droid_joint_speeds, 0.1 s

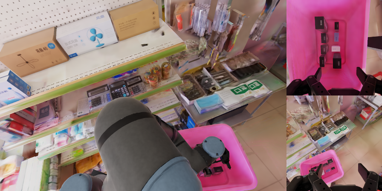R joints -71 -53 -112 -77 81 16, 375 -359 135, 50 0 -87, 1 -100 0, 88. L joints -132 -128 -121 -21 90 24, 285 -133 -421, 1 0 -100, -92 -40 -1, 87. Camera 79 -16 463, 52 30 -80, 30 -94 -16

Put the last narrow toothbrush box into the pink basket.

[0.00, 0.00, 0.00, 0.00, 0.00, 0.00, 0.00, 0.00, 0.00, 0.00, 0.00, 0.00, 0.00, 0.00]
